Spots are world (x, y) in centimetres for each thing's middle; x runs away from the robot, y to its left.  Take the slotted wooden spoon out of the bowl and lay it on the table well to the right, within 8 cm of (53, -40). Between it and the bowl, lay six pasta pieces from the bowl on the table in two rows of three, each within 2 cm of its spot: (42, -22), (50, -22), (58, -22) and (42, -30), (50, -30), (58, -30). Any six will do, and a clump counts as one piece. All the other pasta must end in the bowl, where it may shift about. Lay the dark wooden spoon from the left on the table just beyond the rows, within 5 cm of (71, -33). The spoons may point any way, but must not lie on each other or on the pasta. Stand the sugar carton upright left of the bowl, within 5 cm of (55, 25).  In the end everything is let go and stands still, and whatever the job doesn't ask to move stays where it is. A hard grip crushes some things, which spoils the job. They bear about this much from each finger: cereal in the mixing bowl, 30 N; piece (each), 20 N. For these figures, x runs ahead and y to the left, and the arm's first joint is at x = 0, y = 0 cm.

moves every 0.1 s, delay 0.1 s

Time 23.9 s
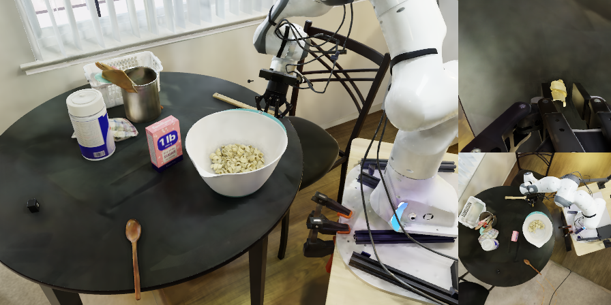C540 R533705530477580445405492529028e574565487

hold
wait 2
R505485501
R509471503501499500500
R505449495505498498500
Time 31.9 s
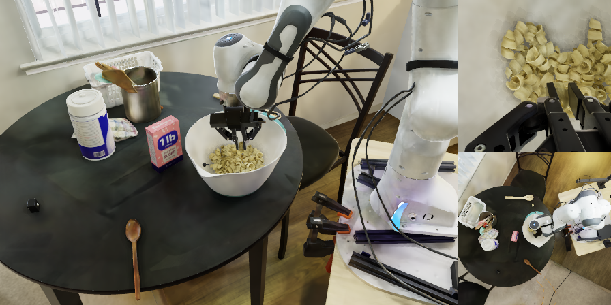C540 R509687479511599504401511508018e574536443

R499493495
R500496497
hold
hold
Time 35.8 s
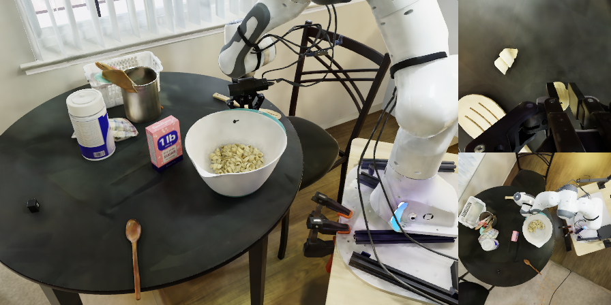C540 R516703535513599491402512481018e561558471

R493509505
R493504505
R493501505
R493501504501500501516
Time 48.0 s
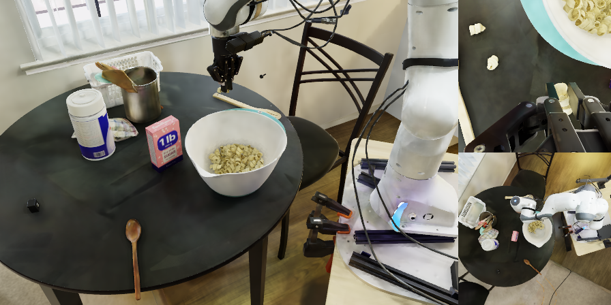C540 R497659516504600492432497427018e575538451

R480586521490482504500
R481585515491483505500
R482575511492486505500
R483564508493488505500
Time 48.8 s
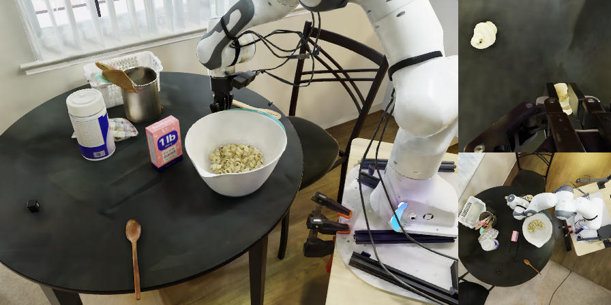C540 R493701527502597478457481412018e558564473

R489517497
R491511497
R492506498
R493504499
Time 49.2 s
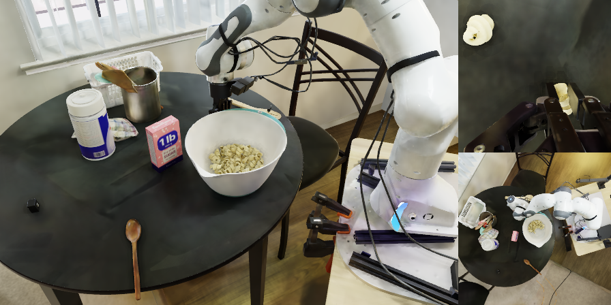C540 R492705526502597477459480411018e557567475

R493503498499501501512
R493503498499501501512
R494503498499501500510
R496503499
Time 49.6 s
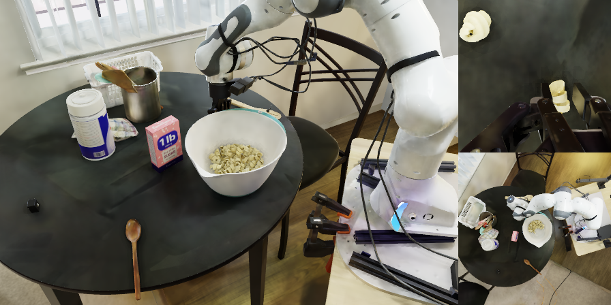C540 R491706526501597477459479411030e557568475

R498502500
hold
hold
R501499499
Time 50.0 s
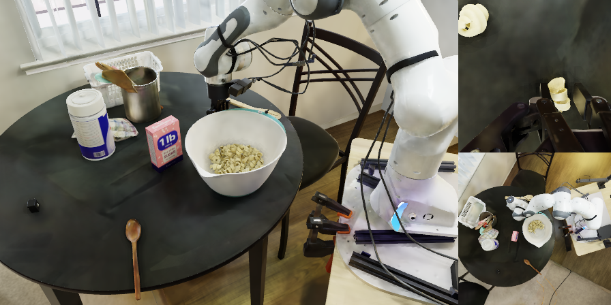C540 R490707526501597477459479411030e556569475

R501498498
R501498498
R502498498
R502499498
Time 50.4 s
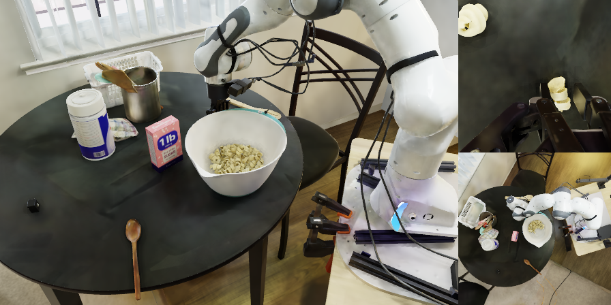C540 R490707526501597477458479412030e556569475

R502499499
R501499499
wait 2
R503485500
R506472500
R506450496505502501500
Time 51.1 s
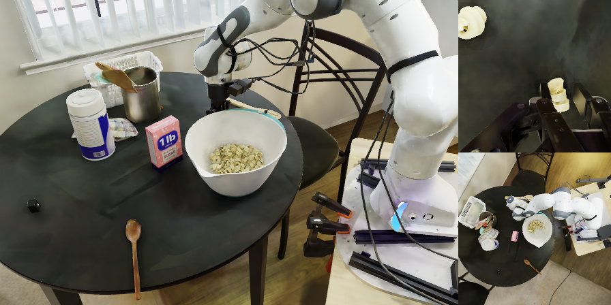C540 R490706526501597476458479412030e556569475

R508433492509504501500
R510421485512505501495
R512416480515506500495
R512418472518507500495
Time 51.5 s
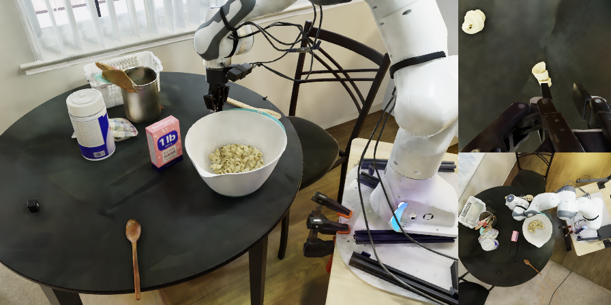C540 R489688525498598481454482413027e561557469

R513422466519508500500
R513438451520508501500
R512453439520508502500
R512474427519508503500
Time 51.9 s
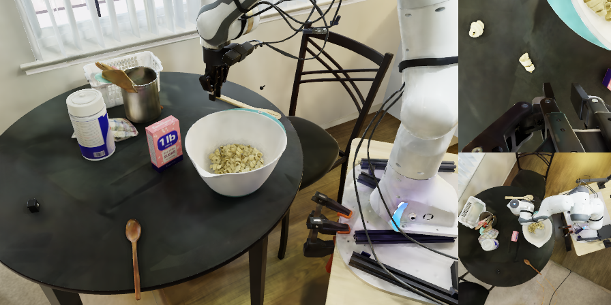C540 R488666516497600498447497416024e570541453

R511489420518508503500
R510506419517508503500
R508518422517507504500
R507530432516507505500
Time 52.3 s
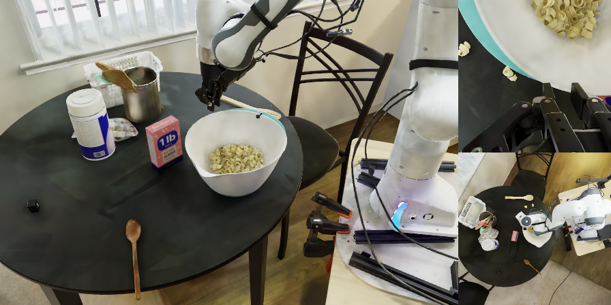C540 R488663494498599516439512422024e578534441

R505538441514506505500
R504541459510504504500
R501542473508503504500
R498539490504501503500
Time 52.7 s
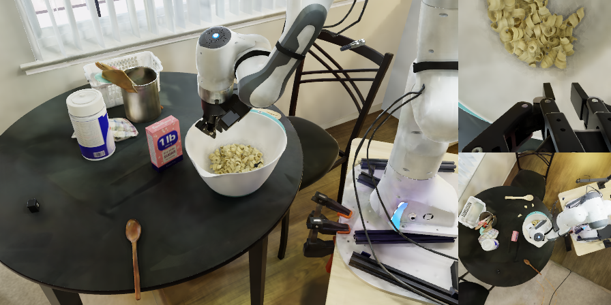C540 R490673476498595531433521429024e576533436

R496535499502500502500
R496524502
R494513502501498502500
R492506500501497502500
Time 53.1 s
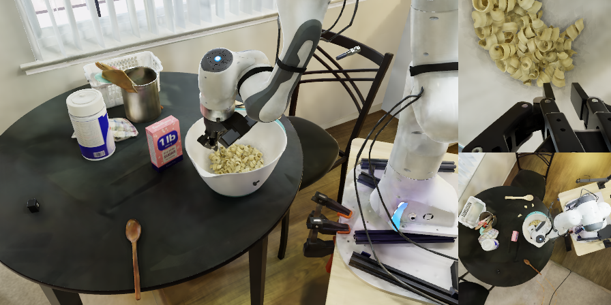C540 R491682475498594533431523431024e570536437

R492502498501497502500
R493502498501497502500
R494502498501497502500
R496503498500497502500
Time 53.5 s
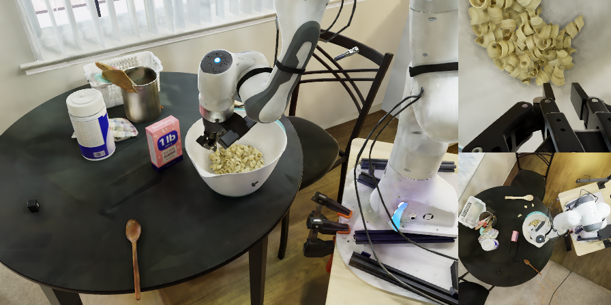C540 R490682475497594534431523431024e569537437

R498503498
R499502499
hold
hold
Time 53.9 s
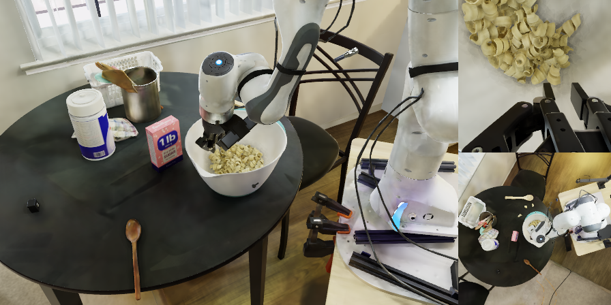C540 R489683475495594533432522430024e568538437

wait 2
R500509503500499500500
R500520506500498499500
R499528509500497499500
R498532510
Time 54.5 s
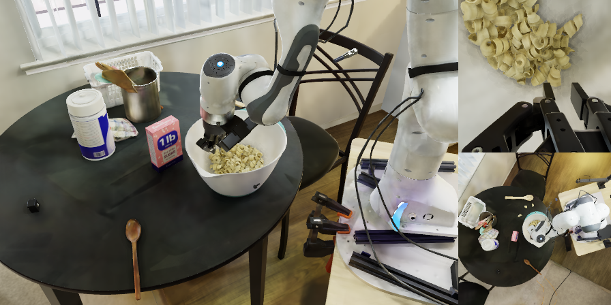C540 R489686476495594533434522428024e567539437

R496530510
R494527509
R494520507
R494514506
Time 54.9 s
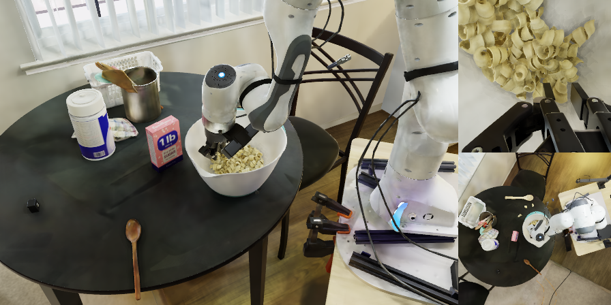C540 R490693478495594533435522427024e561543439

R494509504
R495506504
R496504503
R497502502
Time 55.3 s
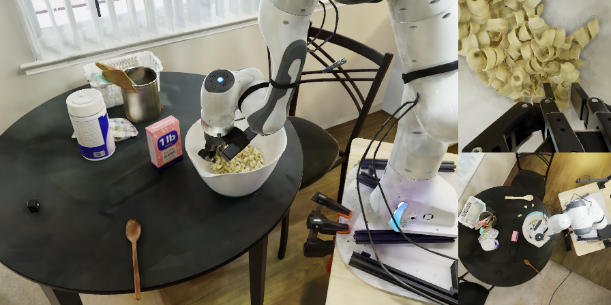C540 R489697479495594533435522427024e558545439

R497501501
R497501501
R497501501
R498501501
hold
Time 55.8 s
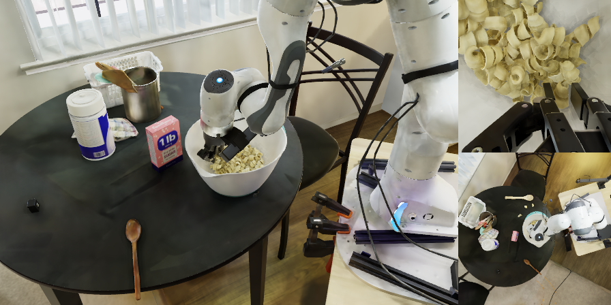C540 R488697479495594533435522427024e557546439

hold
R500500500500500500490
R500500500500500500490
R500500500500500500492
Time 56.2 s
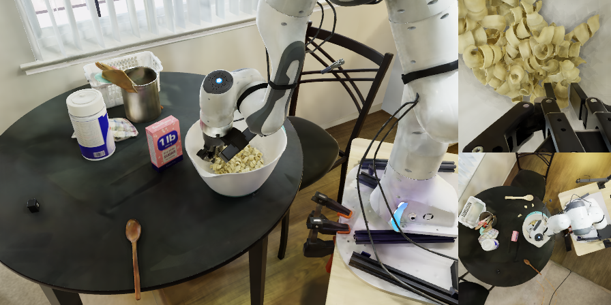C540 R488697480495594533435522427018e557546440

hold
R503495497
R506491494
R509483491
R512476488
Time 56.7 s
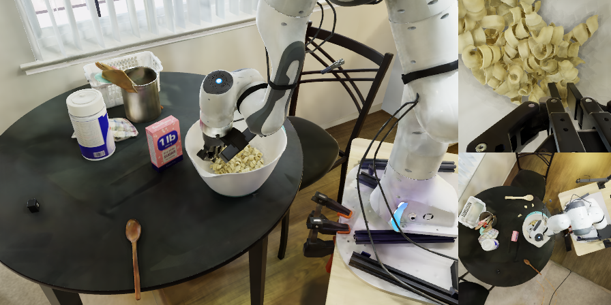C540 R488697479495594533435522427014e557546439

R514467486
R515460485
R511460488
R506463490
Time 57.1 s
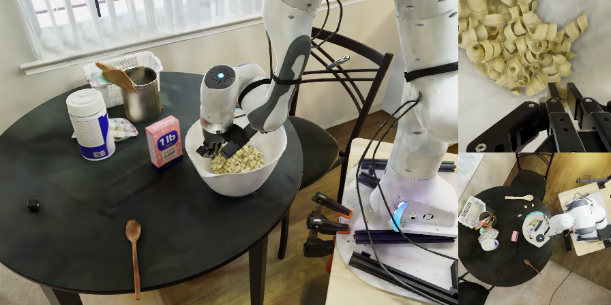C540 R488691477493594534435521427014e561542438

R506474492
R509484494
R511492495499500497500
R513495495498500497500
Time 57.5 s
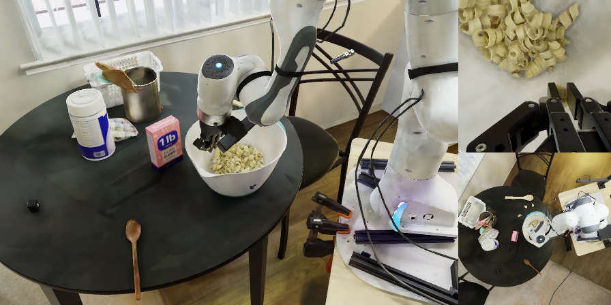C540 R486684476492593535434521428014e566539437

R512495495498500497500
R511495496499500497500
R510494497
R507495498
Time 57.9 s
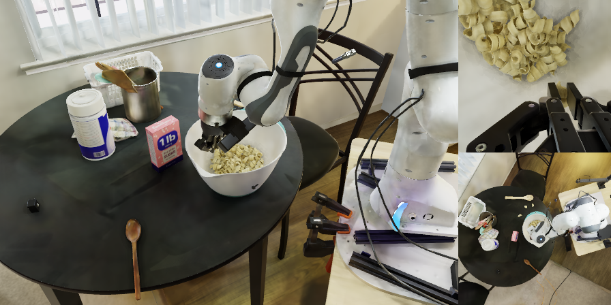C540 R487684475493594534434522428014e567538437

R504497499
R502499500
hold
hold
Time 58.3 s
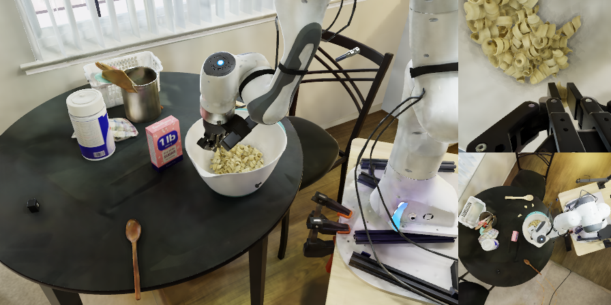C540 R489683474495594534435522428014e569537436

R498501501
R498501500
R498501500
R498501500
R498501501
R498501501
R498501501
R499487501498502500500
R499472501496505500500
R505449508492510499500
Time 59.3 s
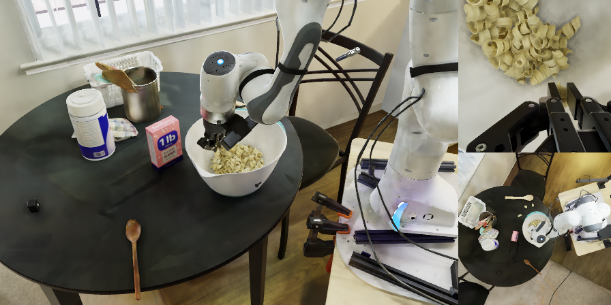C540 R489682474495594532434521428014e570536436

R512430514489514499500
R526429529487516500500
R539436539486517500500
R550457550487517500500
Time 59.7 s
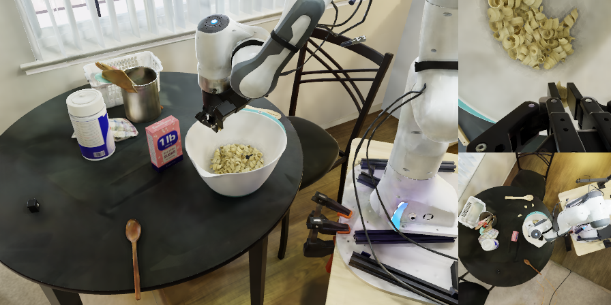C540 R492666480501598522424515437014e581532436

R556476556487516500500
R558491559488516499500
R559499559488515499500
R557504559488516499500
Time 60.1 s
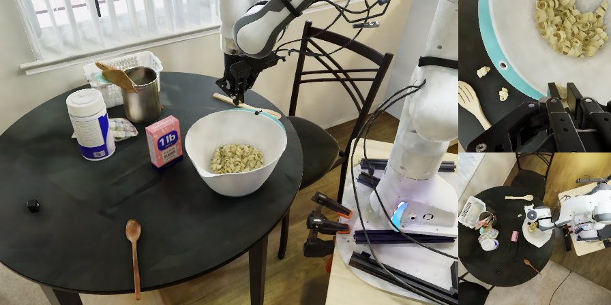C540 R509657497504600508414507450014e591529438

R553507559488516499500
R543521553487517499500
R533536547487518498500
R517559532487518497500
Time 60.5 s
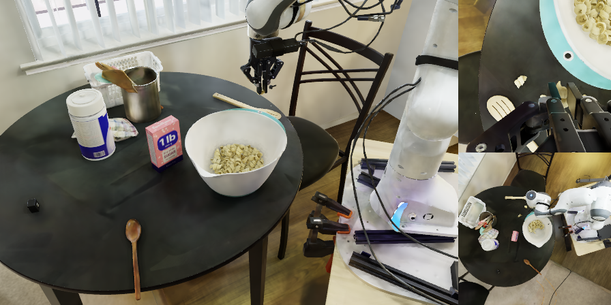C540 R526659513503600493406501465014e591530443

R505577520487517496500
R495586509488516496500
R490589504489515496500
R488580504492513496500
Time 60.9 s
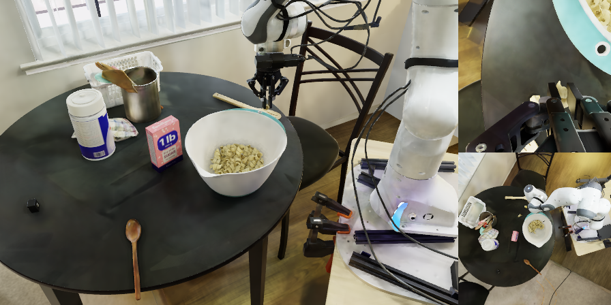C540 R529678515502597477402498482014e578537453

R489570506494511497500
R492554508497508498500
R494542508499506499500
R497533508501503499500
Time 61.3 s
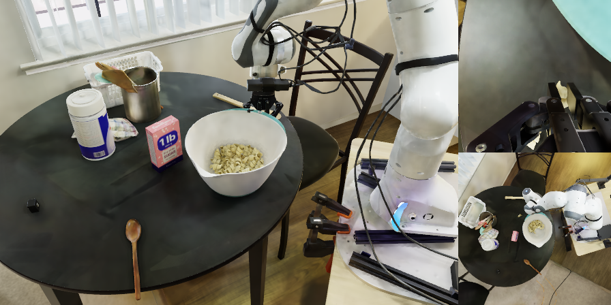C540 R527697512502595468400500492014e566548462

R498528507
R499520508
R499514509503502500500
R500509510503502500500
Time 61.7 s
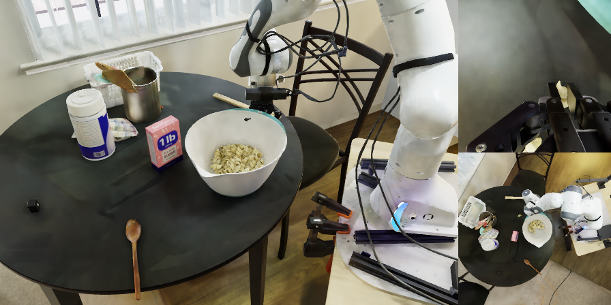C540 R526704511502594467400500493014e563552465

R501506510
R501505510502501500512
R501505510502501500512
R501505508502501500511
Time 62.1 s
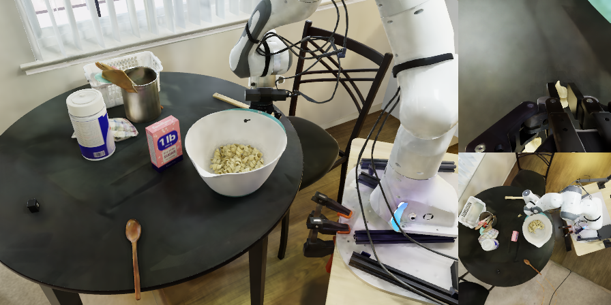C540 R526704512502595468400500494021e563552465

R501504505
R500503502
hold
hold
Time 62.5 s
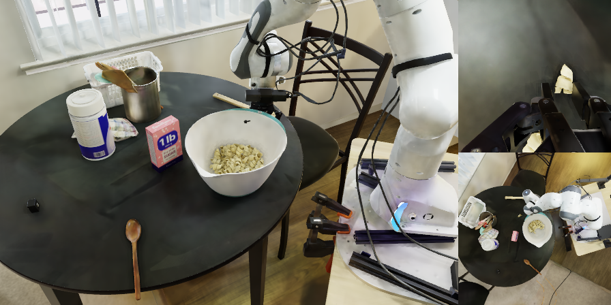C540 R526706514501595469400500495027e562553466

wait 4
R503484501
R506469503
R510445507501500500500
R514424508502500500500
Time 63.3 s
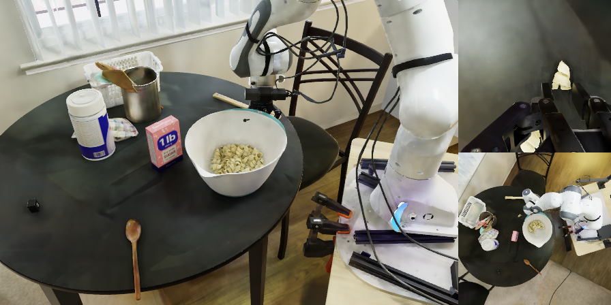C540 R526703516500595470400499495027e564552465

R517408506503500499500
R518401501503501498500
R511408485504501498500
R504419472504502498500
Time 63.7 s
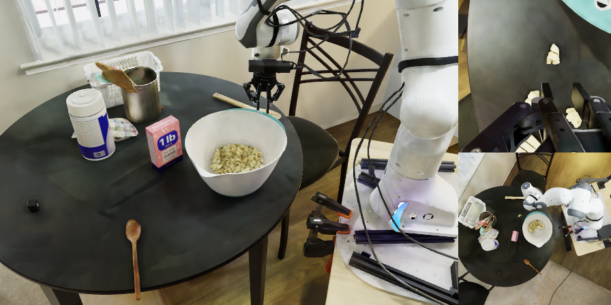C540 R527680522498596474400497495027e573542458

R490442450504502498500
R480460434504502498500
R472479422504501498500
R467490419505501498500
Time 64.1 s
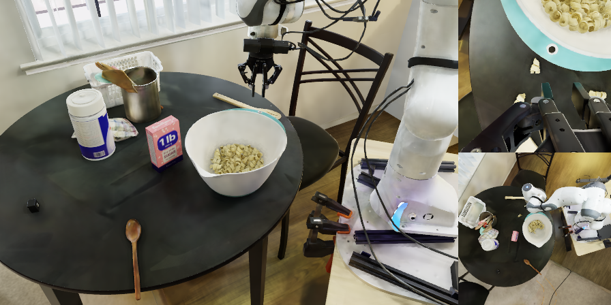C540 R520662511496597477400495496027e584533448

R465497420506501498500
R466498422507502499500
R468500427507502499500
R470501432507502499500
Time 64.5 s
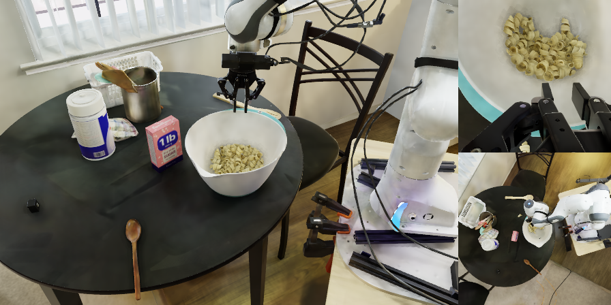C540 R505662487496598481400495496027e587530440

R478511446506502499500
R484522459506502499500
R494544476506502499500
R500563489506502499500
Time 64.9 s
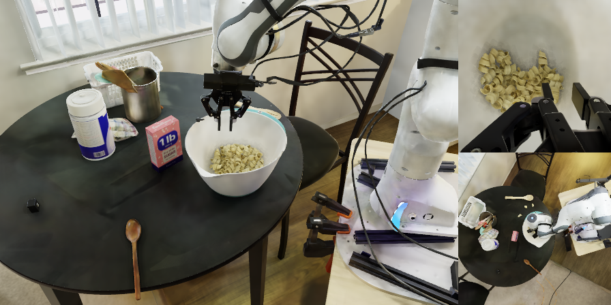C540 R496663471495599485400494496027e586530436

R503570495505502499500
R503569497504502499500
R501556496
R500543496
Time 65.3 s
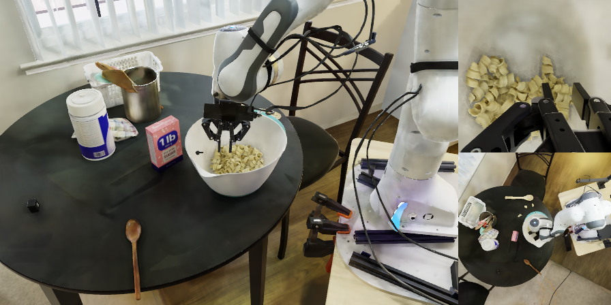C540 R496683468494599491400494498027e574535438

R499525497
R498511498
R497503499
R497499499
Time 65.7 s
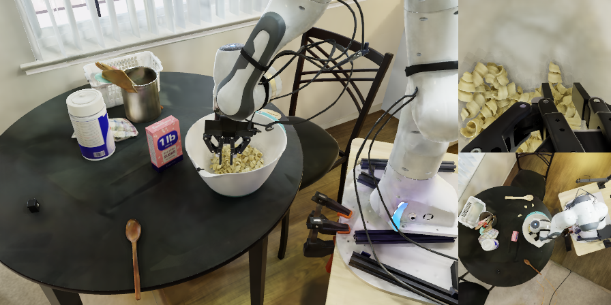C540 R497692468495600492400495499027e567539440

R498499499
hold
hold
hold
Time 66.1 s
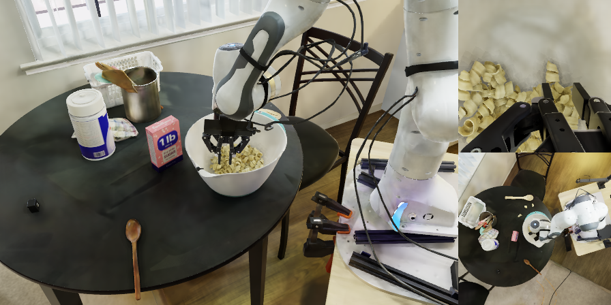C540 R496692468495600492400494498027e566539440

hold
R501511497
R501522496499501499500
R501530497
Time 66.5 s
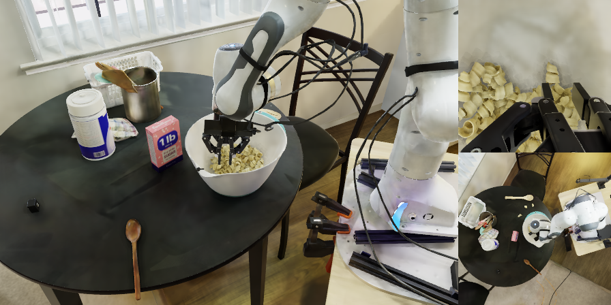C540 R496692467495599491400495498027e566540440

R500535499
R498533501
R497530502
R496522503
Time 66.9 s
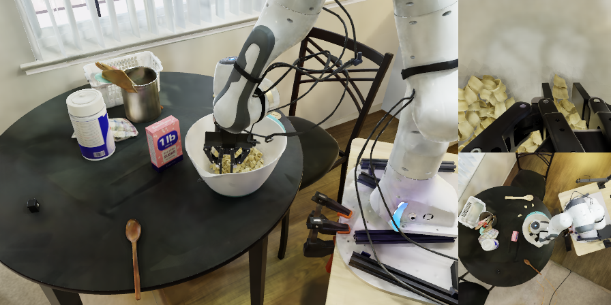C540 R497701465496599491400496498027e560544441

R497516504
R497510504
R498506504
R498504503
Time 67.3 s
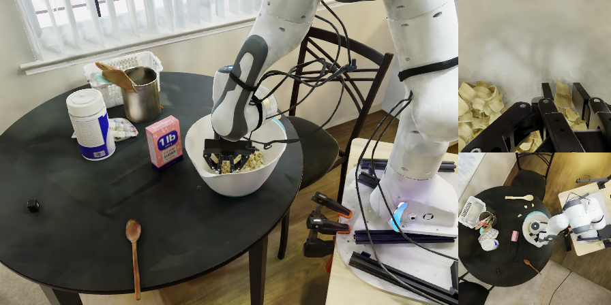C540 R496706465496600491400496498027e556547443

R498502503
R499501503
R499501503
R500501503
R500501502
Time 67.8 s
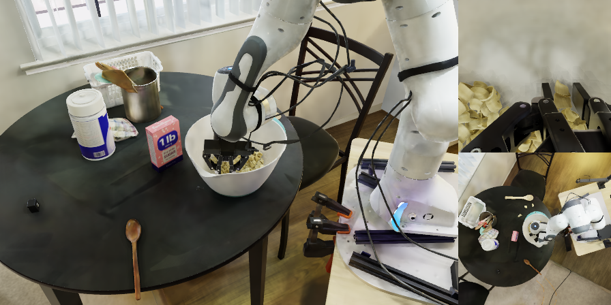C540 R496706465496599491400496499027e556548443

R500501502
hold
R500500500500501500487
R500500499500501500487
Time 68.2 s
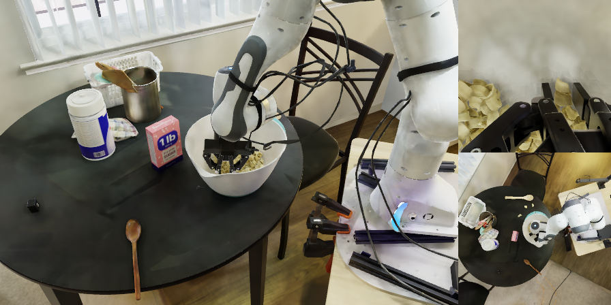C540 R496707466495599491400495499026e556548444

R500500499500501500489
hold
R503495499
R506490499
